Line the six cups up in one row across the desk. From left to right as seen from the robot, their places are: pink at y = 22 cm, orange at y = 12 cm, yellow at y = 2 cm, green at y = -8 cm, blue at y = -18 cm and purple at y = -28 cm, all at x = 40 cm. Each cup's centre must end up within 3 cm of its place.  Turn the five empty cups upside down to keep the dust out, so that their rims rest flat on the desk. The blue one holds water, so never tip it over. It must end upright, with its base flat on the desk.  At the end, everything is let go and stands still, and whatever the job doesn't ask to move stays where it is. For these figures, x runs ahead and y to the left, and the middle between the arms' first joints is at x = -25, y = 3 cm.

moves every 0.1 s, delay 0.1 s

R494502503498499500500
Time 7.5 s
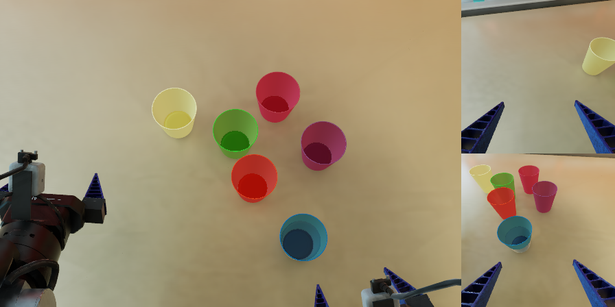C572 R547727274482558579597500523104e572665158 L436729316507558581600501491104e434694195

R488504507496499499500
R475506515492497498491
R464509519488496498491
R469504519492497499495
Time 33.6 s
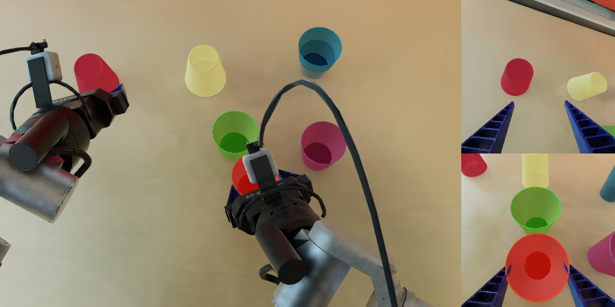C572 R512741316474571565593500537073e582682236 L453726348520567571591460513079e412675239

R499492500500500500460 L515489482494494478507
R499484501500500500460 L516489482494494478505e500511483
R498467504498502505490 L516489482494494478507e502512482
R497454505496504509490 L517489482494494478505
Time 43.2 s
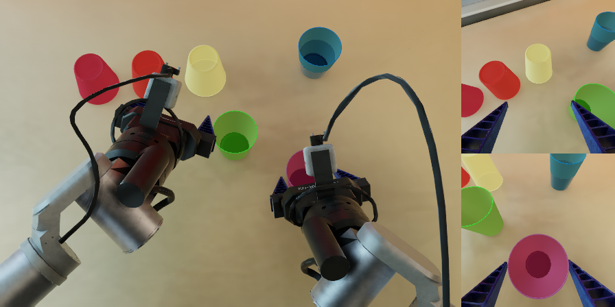C572 R535739317488572568598500518088e593679226 L488731340530565570591501459093e422677246

R511456475498503509500 L555502457499519500500
R520453477497506516505 L555502457498519500500
R526457478495508523505 L555500458498519500500e515505499
R531474481494509524505 L553498461499518500500e517505500
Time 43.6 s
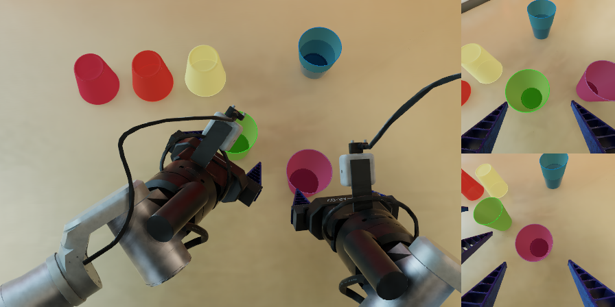C572 R541724307478573564597520510091e602672220 L508732325546566559578501438093e425678245

R532491483494510523500e523469457 L551500460499516499500
R526503488495508516500e511481467 L536500472500512500500
R520506494497506509500 L525499481499508499500
R509504498499503505500 L511500492499504500500
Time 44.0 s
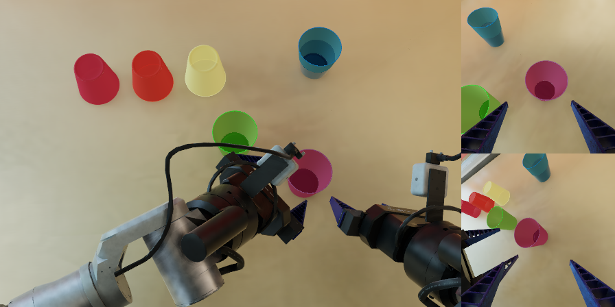C572 R551721301463570561587549496094e612661206 L527732311557567548564500423093e431679246

R505502500 L504501497
hold
hold
L501500499
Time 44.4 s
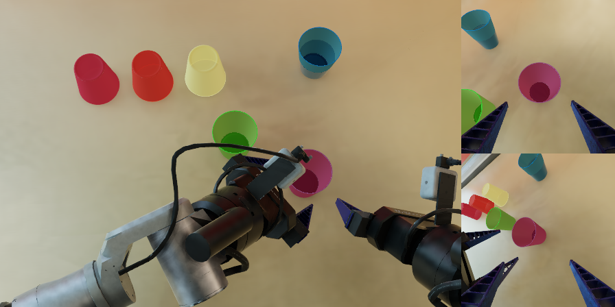C572 R552721300463570561587550495094e613660204 L528732311558567547563500422093e431679247

hold
hold
hold
L506506503
L510511507
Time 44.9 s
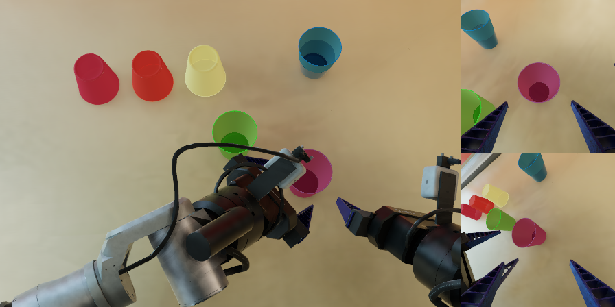C572 R553721301463570561587550495094e613660204 L528732311558567547563500422093e432679247

L515518512
L518522515
L515519512
L510515510
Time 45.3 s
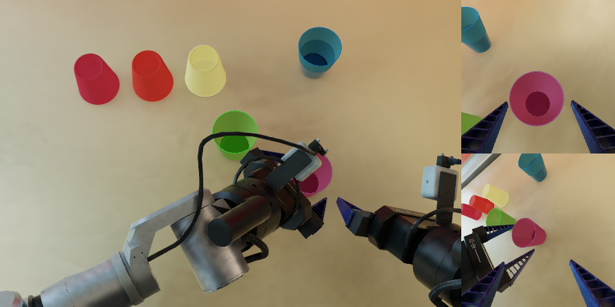C572 R553721301463570561587550495094e613660204 L535739316558567546562500422093e440678249

L505508506500500500460e507493508
L501504503500500500460e500493508
L498501502501500501460
L498500501500500500460
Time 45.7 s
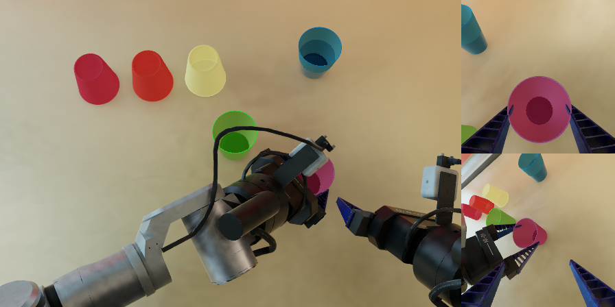C572 R553721301463570561587550495094e613660204 L538742318558567546562500422074e444676251

L498493501500499499460
L497486501499498499460
L496475503494494492490e485493507
L492468506490489487490e478494505
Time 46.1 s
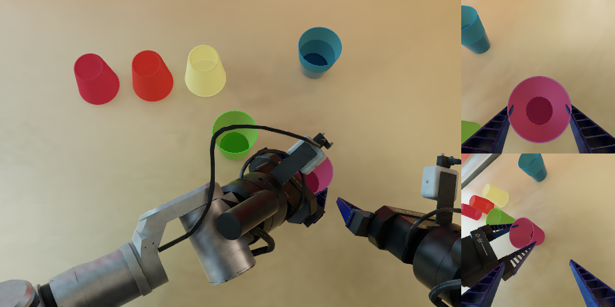C572 R553721301463570561587550495094e613660204 L536737318559566546566492425074e441676251

L487474510487486483490
L487482508484483478490
R496498504498501504500 L481489510483481478490
R492496508497503508500 L484488509482481478490
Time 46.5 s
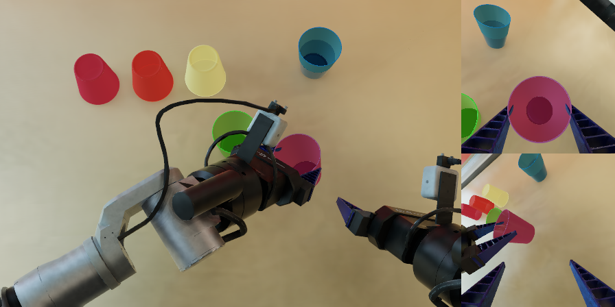C572 R552721301463570561586551494094e613660205 L531729321565559548574463444074e434677250

R484492517496506516500 L483488510482481478490
R476490523493509524500 L483488510483481478490
R475489527492510527500 L482489510483481479490
R474488528492510528500 L483488509482481478490
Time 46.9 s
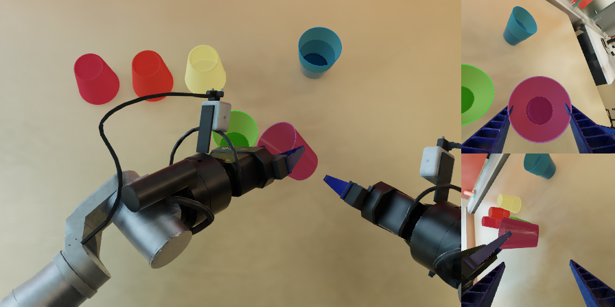C572 R543717309448562559563574478094e610664211 L523724325569548554565426484074e429682241

R474489528492510528500 L484487509482481477490
R473489528492510528500 L483488509483481478490
R473490528492510527500 L483488510483481478490
R473490528492510526500 L483488510483481478490e502509482
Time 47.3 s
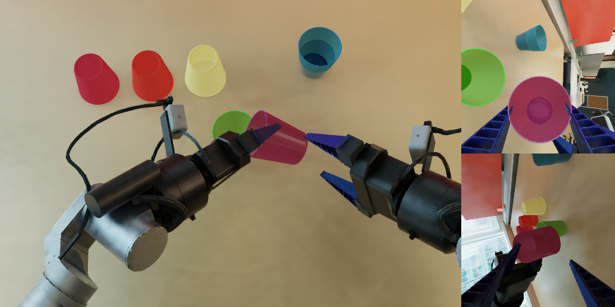C572 R531711321435545561524589461094e602673218 L516719329568540562536409520074e430687233

R473498527494507519500 L483488510483482479490e503508484
R472505526496504512500 L484488509485483481490
R476507520498501505500 L488491507489487486490
R481507515 L492495504493492491490
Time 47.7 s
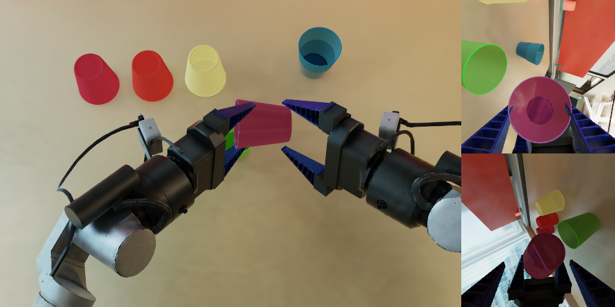C572 R522711330431536563504589454094e593680225 L511715332563536569504410543074e432690227

R489505510 L495497503498496496490e492498502
R492503505 L498498501e486496506
R495502502500500500460
R496502500500500500460 L501497500
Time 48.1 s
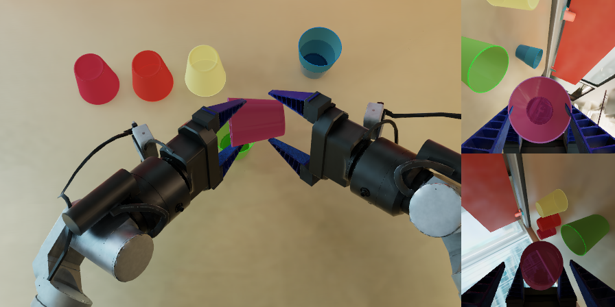C572 R518713334431536563503588453087e589681229 L509715333561535571497412547074e431690226

R497501500500500500460 L499498501
R497499500500500501460
R498499500500500501460
R498499500500500501460
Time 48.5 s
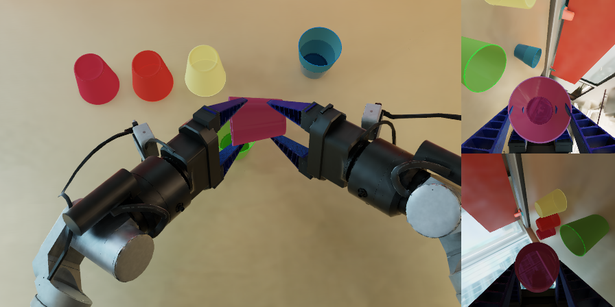C572 R517714333431536563504588453060e589681229 L509714333561535571497411546074e430690227

R498499500500500500460
hold
hold
hold
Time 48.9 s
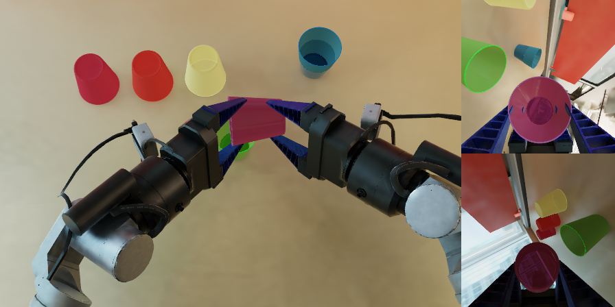C572 R517714334432536563504588453060e589681229 L509714333561535571497411546074e430690227

L501500499500500500530
L500500499500500500530
R506501503 L495498494499500499524
R513504505 L490494491499500499505e485498494
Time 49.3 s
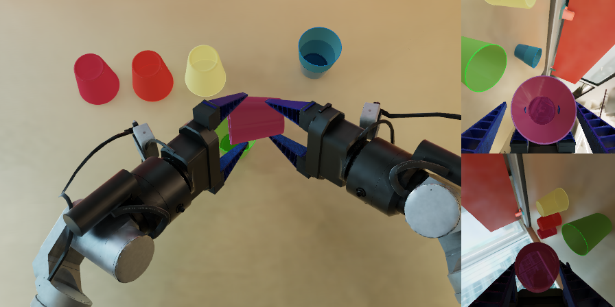C572 R517713334431536563503588453060e589680230 L509714332562535571497411546102e428689226

R525505512501499495490 L484493485502502503500e476497492
R533506517502499491490 L481492480504505508500
R535504523504498481490 L487501486507509515500
R533503523505496473490 L495506496511512521500
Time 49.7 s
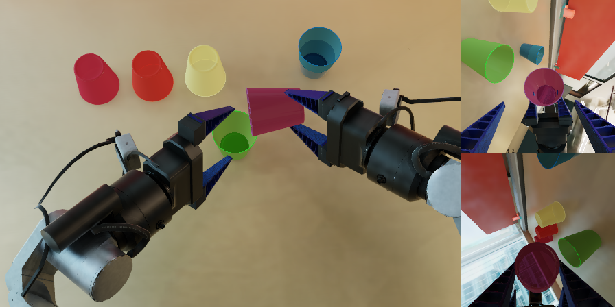C572 R528716340436544563518588457060e592676235 L502713325562539568511410542102e420687225

R531500525507495470490 L499510500512514525500
R530501524507494469490 L500510502512515525500
R531501524506494468490 L501511503512515525500
R532501525506495468490 L500513503512514526500e502489521
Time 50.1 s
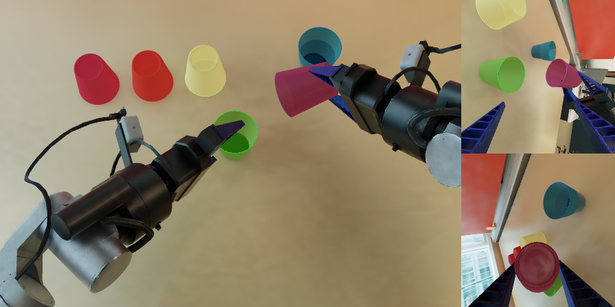C572 R540716350452560564554578468060e595668245 L502717325560550562547415523102e416682232

R531501525507495469490 L500512502512514526494e505490520
R532501525506495469490 L500512502511514525494
R533501524506495468490 L500512503512515525495
R533500525507495468490 L499512503512515526500
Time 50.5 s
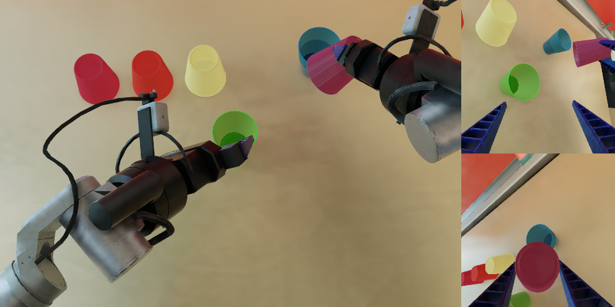C572 R554715363481569570589542482060e593660255 L502724325550563559582443493096e417677242

R530503523506495470490 L499512503512514526500
R529506522505495471490 L501512503512514525500
R522520516503497479490 L502512502511514524500
R514533511502498487490 L501511502511514523500
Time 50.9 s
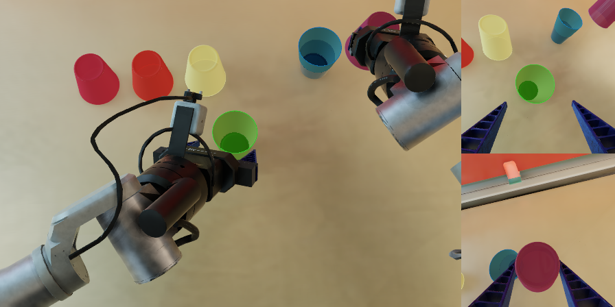C572 R564717372501565576599509491060e588659260 L501729326538570561592476470096e421674248

R509541504500499493490 L500507502508510517500
R506541501 L500504502504506511500e509501502
R504534500 L500501502502503505500e506503499
R504528499
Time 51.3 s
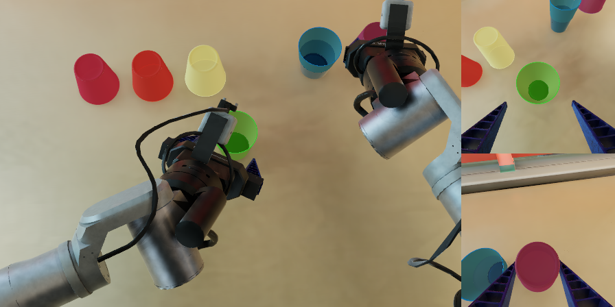C572 R566734374505564577600501492060e579663262 L502732326530572562590500456096e425672252

R504517500
R504511499 L499499502
R503505500500500499515 L499499502
R502503499500500499515
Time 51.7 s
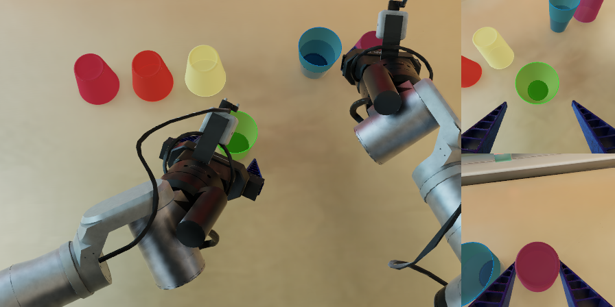C572 R567739374505564576600501492061e575665263 L502732326530572562590500456096e425672251

R502501500500500499512
R502502499
R502501499
R502501499
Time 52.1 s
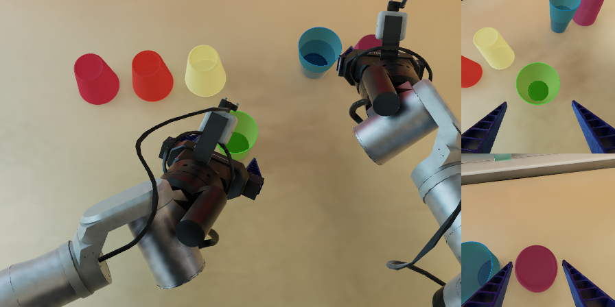C572 R567739374506564577600500492073e576665262 L502732326530572562590500457096e426673251

R502501499
R502501499
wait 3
R500495495 L502506505
R499489491 L505512510
R493480482500500504500 L509518515
R488473474499500506500 L511521519
R480476475498501512500 L507519516
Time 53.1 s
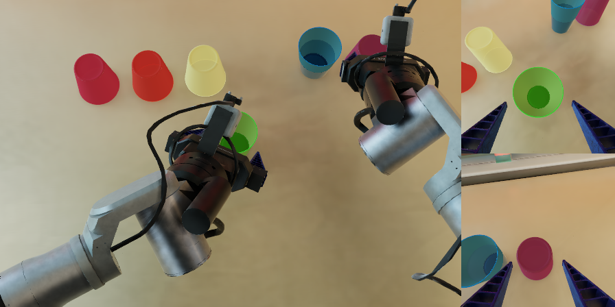C572 R566732366505566575600503491073e584665257 L504739333530572563590500457096e431673252

R473482479497502517500 L505514511
R474487481497503519500 L504508505500499500460
R475488483497503519500 L503503501500500500460
R475490483496503519507 L502500500500500500460
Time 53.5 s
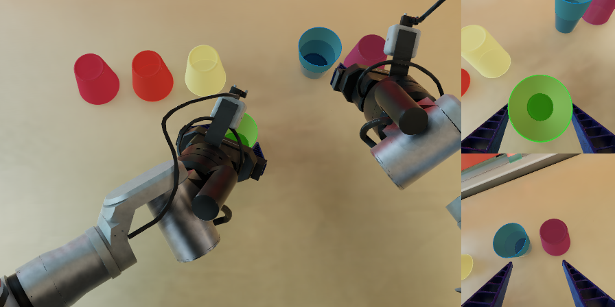C572 R557727358491569572596526487073e592665251 L505742336529572563590500457077e435673253

R475489484496503520507 L502499500500500500460
R476490483496503520508 L501492499499500499460
R476489484496503519505 L501485499499499498460
R476489484496503519507 L501474499496495490490
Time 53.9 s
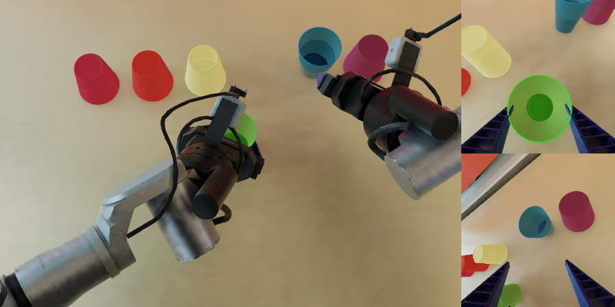C572 R546723350474569567584551480083e595666247 L505741336529572563591500458073e434673254

R476488484496503520505 L500468497492491482490
R476489483496503519506 L495474498489488477490
R476489484496503519500e498512484 L496482496487486473490
R474490483496503520505e496514483 L494486496486485472490
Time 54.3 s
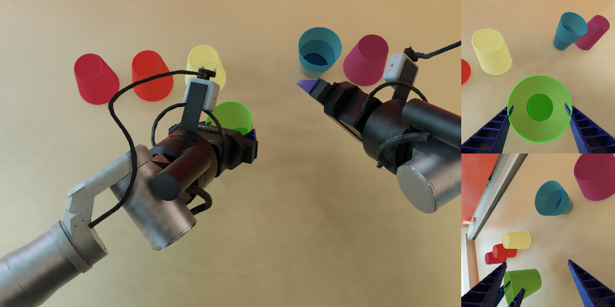C572 R535718342456564563562572471092e597669241 L503729335542569559591465477073e426673251

R476490484496503520500 L494487496487485472490
R476489484496503520500 L493487497487484472490
R476489484496504519500 L493487496486485471490
R475490483496504520500 L493486497487485471490
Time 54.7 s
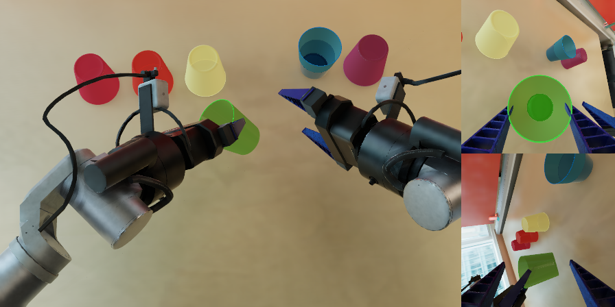C572 R525715334442553561538584462094e595674234 L501724334556558558569428505073e419677243

R475489483496503520500 L492487497487485472490
R476491485496503519500 L493487496486485472490
R475491487496503518500 L493487497486485472490
R475498497497502513500 L495487497487485473490e506516474
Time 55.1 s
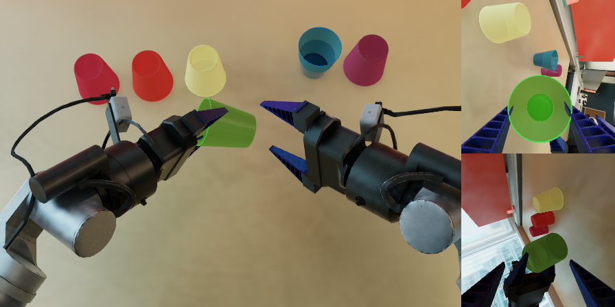C572 R515711328432541561514589456094e592679228 L498719333563546562535411530073e417681234

R475503508499501508500 L494487497488486474490e509516473
R478506512499501504500 L496489497491490480490
R482507513 L497494498494494488490
R488505510 L501495499497497493490
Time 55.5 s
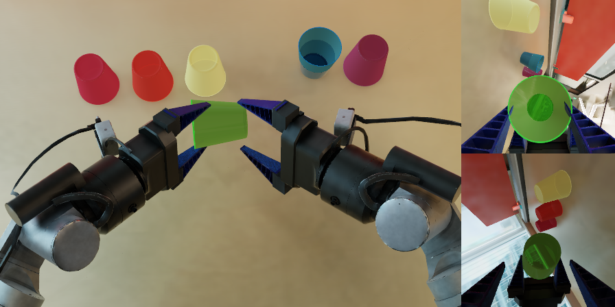C572 R506712330430536561505588453094e585683229 L495715332565535568500411545073e419686226

R493503505 L502497499
R497501503500500500460 L503497499
R497500502500500500460 L502497499
R498500501500500500460 L502497500
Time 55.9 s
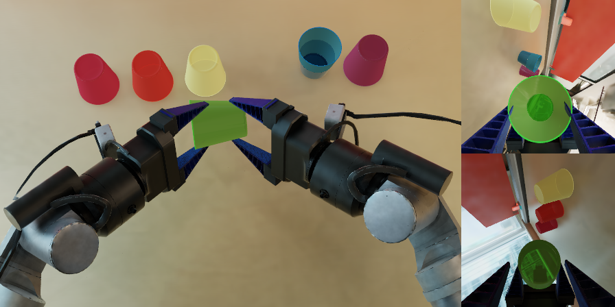C572 R504714332430536561505588453071e583683231 L495715332565533569496412547073e420687225

R498499501500500501460 L502499499
R498499501500500501460 L502499499
R499499501500500500460 L502499499
R499499500500500500460 L502499499
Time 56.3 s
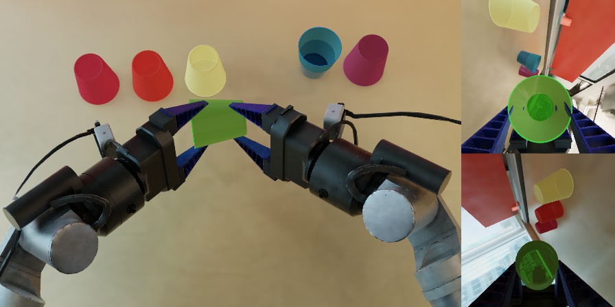C572 R503714333430536561505588453060e583683232 L495714332565533569495412547073e420687225

L502499499
L502499499
L502499499
L502499499
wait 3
L501500499500500500531
L500500499500500500531
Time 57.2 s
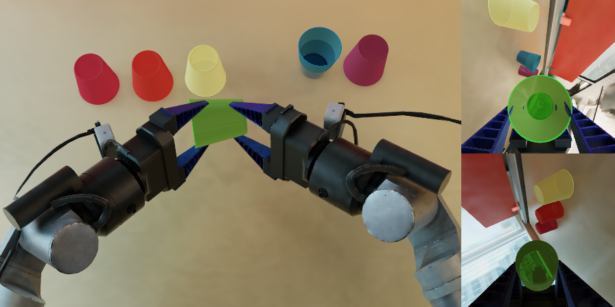C572 R503714333430536561505588453060e583683232 L496714332565532569495412547078e419687224

R505501502 L491495492501500501523
R513503506 L479491486
R522506513502499495490 L467481474501500501493
R526509517504498491490 L458473464500500501493
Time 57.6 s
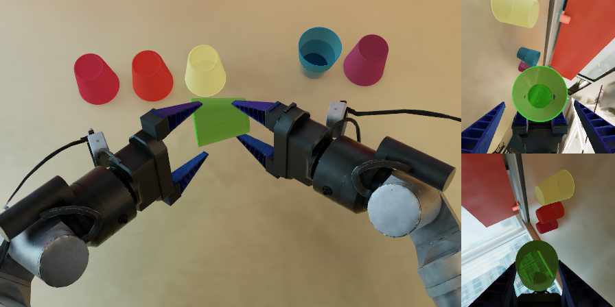C572 R505714334429536561506589454060e583683233 L491710326566532568495412547100e416687220

R520510521507496483490 L468478473
R512512522509493476490 L483486486
R505510521510491474490 L492494495
R506512522510491472490 L495499500
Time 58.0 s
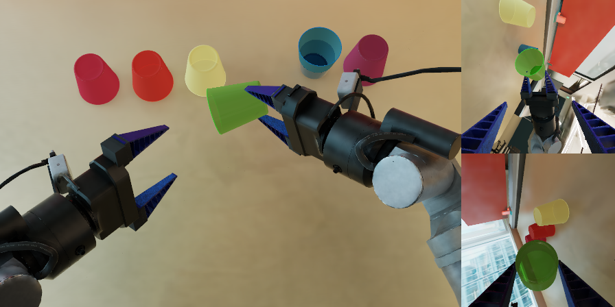C572 R512719344437549560538587469060e584677243 L482703316566533568495412547095e406683210

R506512522511491472490 L497501501
R506511522511491472490 L497501501
R506512522510491471490 L497501501
R505511523511491472490 L498500501
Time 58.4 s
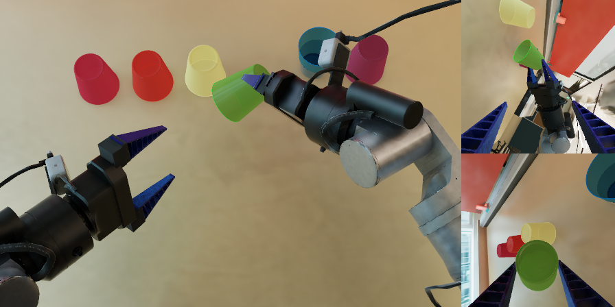C572 R514723353452562563574567490060e580671254 L481703316566533568495412547095e406683209

R505511522511491472490
R506513521510491471490
R505511522510491472490
R506512522511491472490
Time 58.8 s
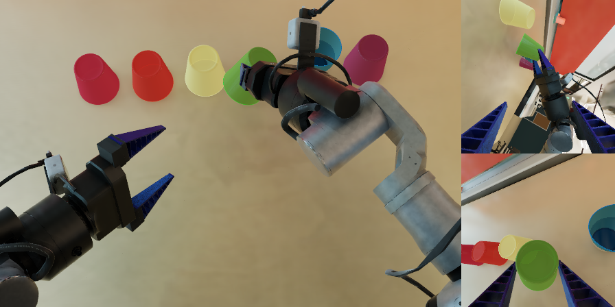C572 R515727362468566568593536509060e573668261 L481703316565533568495412547095e406683209

R506516519509493476490e472500509
R505519516507494480490
R505520510504497488490
R505520506501499494490
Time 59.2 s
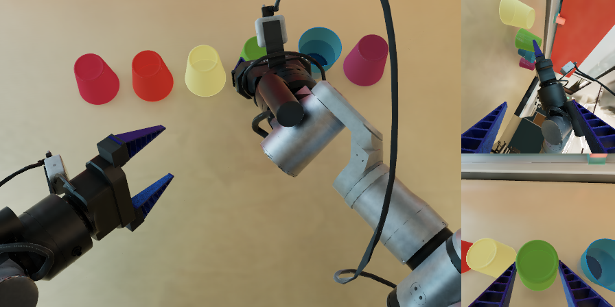C572 R516734370481564575597503522060e561667264 L481703316565533568495412547095e406683209

R504515502
R504509501
R503504501500500499515
R503502501500500499516
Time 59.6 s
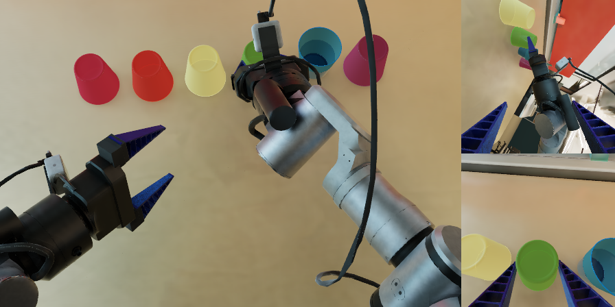C572 R516739370482564575597501523060e558667265 L481703316565533568495412547095e406683209

R504492492500500500515
R505483482500500500505
R508467469501500500520
R508454459501500500518
